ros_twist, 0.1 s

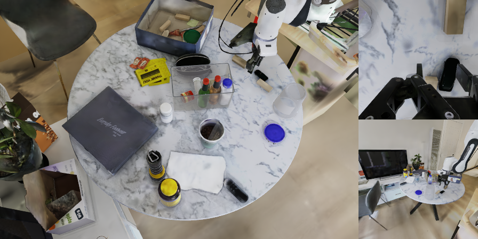R 424 6 65, 2 3 -100, -99 -10 -2, 53. Camera 1200 360 1094, -30 -33 -89, -74 67 0

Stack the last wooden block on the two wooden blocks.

twist: {linear: {x: 0.005, y: 0.148, z: 0.000}, angular: {x: 0.01, y: 0.02, z: 0.00}}
gripper: {position: 0.053}
